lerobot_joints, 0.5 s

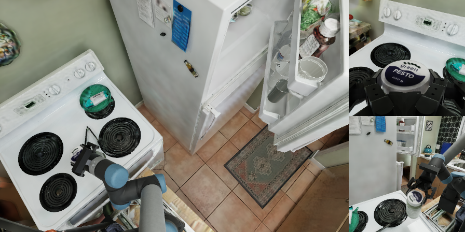R joints -137 -95 148 -192 -47 -39, 86 492 245, -7 87 -49, 99 13 10, 71. Camera 139 33 1099, 34 20 -92, 50 -86 0
{"j1.pos": -137.4, "j2.pos": -94.8, "j3.pos": 148.5, "j4.pos": -191.7, "j5.pos": -46.6, "j6.pos": -38.5, "grip.pos": 84}

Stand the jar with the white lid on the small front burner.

{"j1.pos": -121.5, "j2.pos": -63.8, "j3.pos": 136.0, "j4.pos": -219.4, "j5.pos": -28.5, "j6.pos": -30.6, "grip.pos": 37}
